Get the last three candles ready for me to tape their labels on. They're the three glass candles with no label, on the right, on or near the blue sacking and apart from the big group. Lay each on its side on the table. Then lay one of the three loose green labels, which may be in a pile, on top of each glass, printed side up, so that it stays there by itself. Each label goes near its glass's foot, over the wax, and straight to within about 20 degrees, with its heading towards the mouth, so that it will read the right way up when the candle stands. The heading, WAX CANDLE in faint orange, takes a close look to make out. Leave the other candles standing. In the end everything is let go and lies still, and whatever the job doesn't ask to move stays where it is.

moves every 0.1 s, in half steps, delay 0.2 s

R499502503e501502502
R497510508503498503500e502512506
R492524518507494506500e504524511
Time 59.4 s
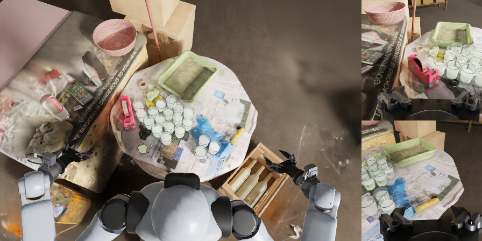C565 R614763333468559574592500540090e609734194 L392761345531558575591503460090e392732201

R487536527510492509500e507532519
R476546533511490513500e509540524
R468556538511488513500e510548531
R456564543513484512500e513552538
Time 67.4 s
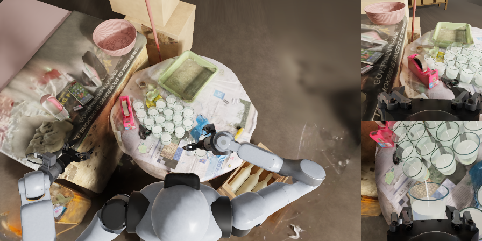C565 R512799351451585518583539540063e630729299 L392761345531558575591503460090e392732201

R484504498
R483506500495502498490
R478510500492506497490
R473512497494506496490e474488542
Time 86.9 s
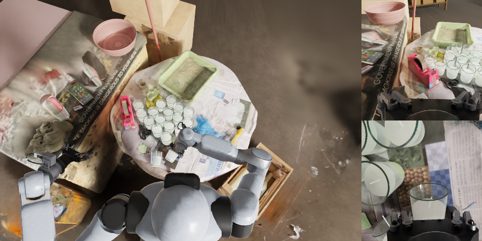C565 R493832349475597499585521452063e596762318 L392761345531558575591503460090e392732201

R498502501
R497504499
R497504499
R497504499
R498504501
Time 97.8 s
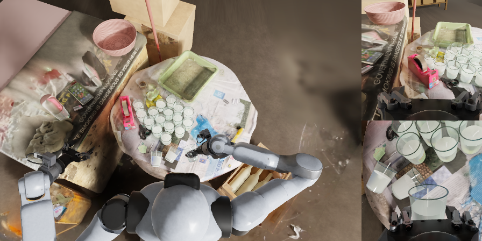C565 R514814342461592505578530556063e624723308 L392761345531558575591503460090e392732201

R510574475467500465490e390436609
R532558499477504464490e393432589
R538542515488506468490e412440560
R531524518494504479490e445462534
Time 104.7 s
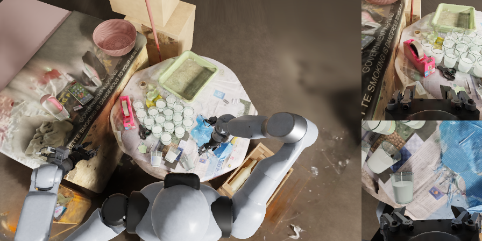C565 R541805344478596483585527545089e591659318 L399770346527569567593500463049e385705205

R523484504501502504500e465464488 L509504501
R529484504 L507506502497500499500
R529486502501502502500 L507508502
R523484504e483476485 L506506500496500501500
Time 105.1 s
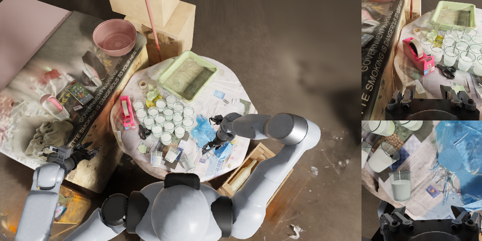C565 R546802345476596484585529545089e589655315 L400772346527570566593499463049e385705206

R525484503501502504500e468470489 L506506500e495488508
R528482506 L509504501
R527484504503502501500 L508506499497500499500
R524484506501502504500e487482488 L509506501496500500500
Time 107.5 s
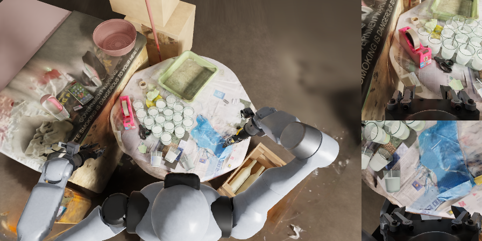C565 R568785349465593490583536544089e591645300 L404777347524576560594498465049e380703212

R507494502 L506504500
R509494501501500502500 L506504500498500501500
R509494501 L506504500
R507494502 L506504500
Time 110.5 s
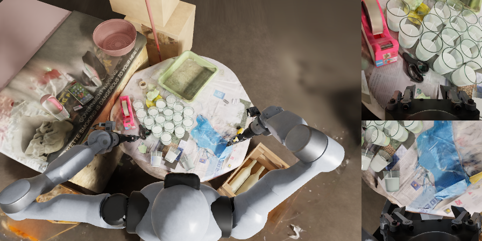C565 R572782350463593491582537543089e594645298 L444812368536587533593469480049e365711277

L522574479470500529500e549486631
L508562477475502529500e555484616
L496548478479502529500e555480599
L486536480483502528500e553482582
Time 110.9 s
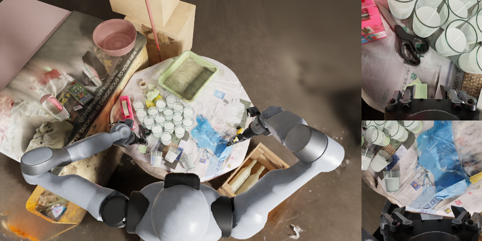C565 R572782350463593491582537543089e594645298 L450828362519598512598483486049e373709304

L484524487486504525500e549484565
L484516493491502521500e538488548
L489506500496500512500e523492526
L494502502e507496508
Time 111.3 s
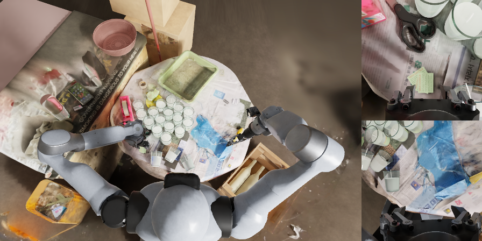C565 R572782350463593491582537543089e594645298 L448833358502600501599498485049e382706318

L496500506
L498498505
L498498505
L498498505
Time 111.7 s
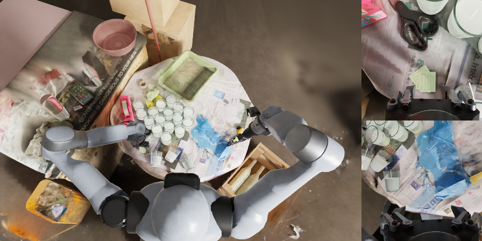C565 R572782350463593491582537543089e594645298 L447834358499600500599501485049e384706321

L497500503
hold
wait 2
L501502502500502500468
L504506505500502500468
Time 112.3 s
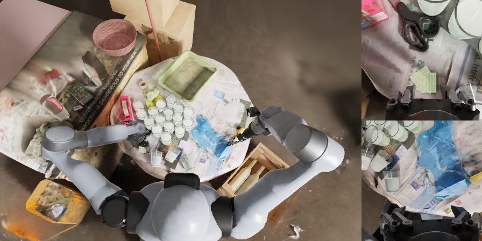C565 R572782350463593491582537543089e594645298 L447834358499600500599501485049e385706321

L503506503500500500479
L503506501500500500495
L503504501e510486509
L502504499e513482512
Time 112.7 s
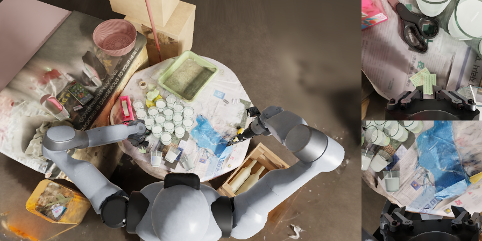C565 R572782350463593491582537543089e594645298 L447835359499600500599501485017e385705322

L498502501
L500504500
L503504501
L502504499
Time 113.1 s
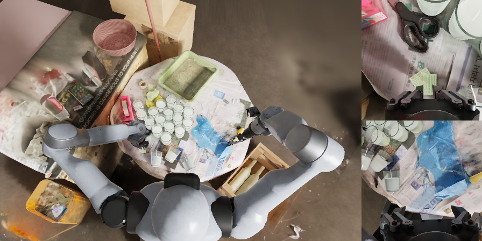C565 R572782350463593491582537543089e594645298 L447835359499600500599501485017e386704323

L502506499
L502506499e513486510
L502506499e513484512
hold
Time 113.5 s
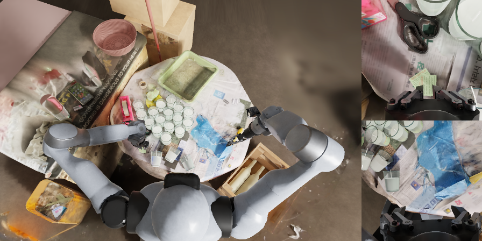C565 R572782350463593491582537543089e594645298 L448836358499600500599501485017e387704323

L500504500
hold
L500504500
L500506500e510490509
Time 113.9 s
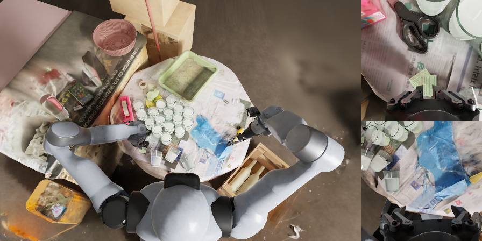C565 R572782350463593491582537543089e594645298 L447837359499600500599501485017e389702325

L502506499e513488510
L500500500
hold
hold
hold
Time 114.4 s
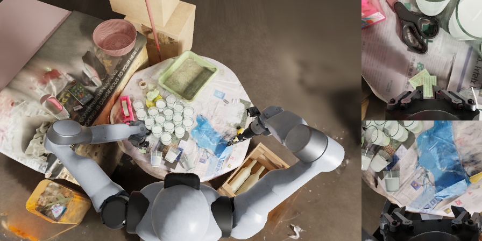C565 R572782350463593491582537543089e594645298 L447837359499600500599501485017e390701325

L500500500
L500498500
L500498500500500500531
L500498500500500500531
L501498497500500500521
L501500497500500500505
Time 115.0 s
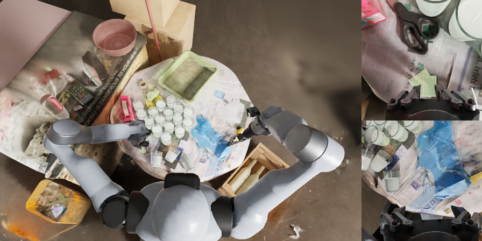C565 R572782350463593491582537543089e594645298 L447837359499600500599501485043e390700325

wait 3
L500502500
L500506500
L501506502
L499504503e509492507
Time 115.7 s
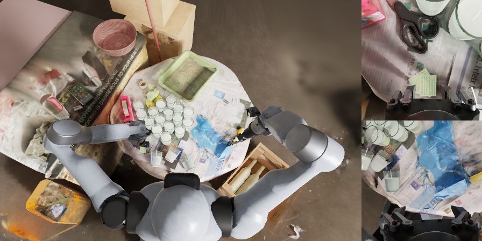C565 R572782350463593491582537543089e594645298 L447837358499600500599501485047e390700326

L500502504e509490507
L498500505
hold
hold
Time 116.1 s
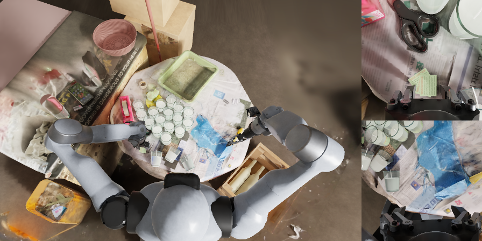C565 R572782350463593491582537543089e594645298 L447838358499600500599501485047e391700326

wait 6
L499498498
hold
hold
hold
hold
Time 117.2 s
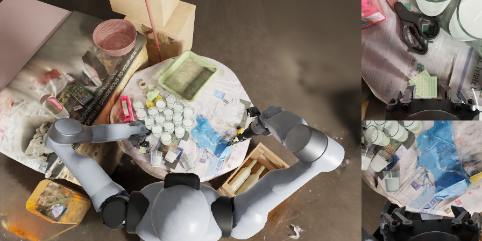C565 R572782350463593491582537543089e594645298 L447837359499600500599501485047e391699326

hold
hold
hold
L500498500
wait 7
L500500500500500500478
L500500500500500500478
L500500500500500500485
hold
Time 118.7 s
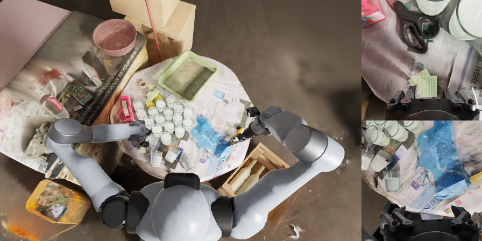C565 R572782350463593491582537543089e594645298 L447837359499600500599501485030e391699326

hold
hold
L500500500500500500506
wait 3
L503482501
L504462500500502500500
L527434509503514501500
L550416513505524502500
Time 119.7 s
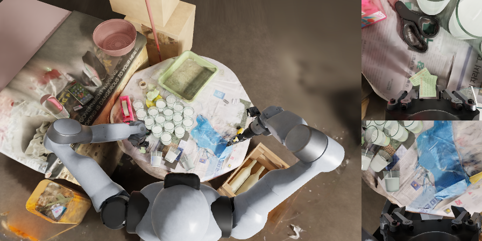C565 R572782350463593491582537543089e594645298 L447835358498600500599501485030e391698326

L569406518507532502500
L570406516507534502500e549426515
L560420516507528502500e550426513
L546434512506524504500
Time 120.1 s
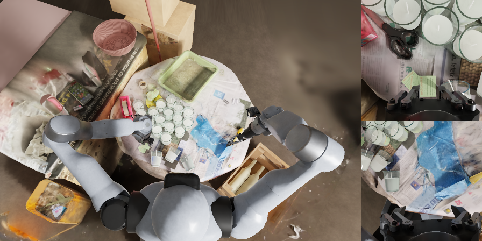C565 R572782350463593491582537543089e594645298 L459816361497600503594504465030e395687327

L523466504503512503500
L510488505
hold
hold
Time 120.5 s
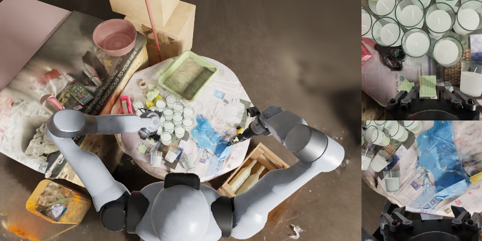C565 R572782350463593491582537543089e594645298 L465808362496600506590506456030e402679328

hold
L510504494501506502500e511504511
L536516476502520510500e541512534
L572530448503538518500e580526563
L608540420501554519500e614546578
L632542393501562515500e631564578
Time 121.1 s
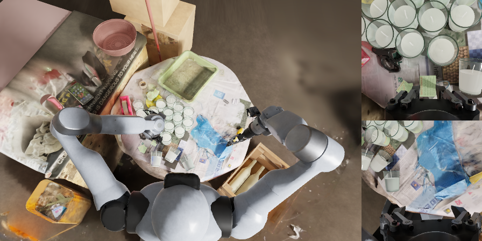C565 R572782350463593491582537543089e594645298 L469810360491599509585512448030e407681332

L643534376503562507500e637576567
L638522369503558501500e630578548
L614510383501546497500e608568529
L572504421499528496500e568546515
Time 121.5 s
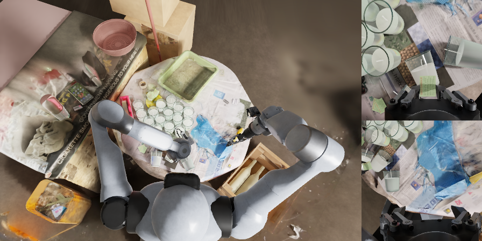C565 R572782350463593491582537543089e594645298 L499817337487597518550522416030e434694347

L530502467499510496500e526518505
L509500495
hold
hold
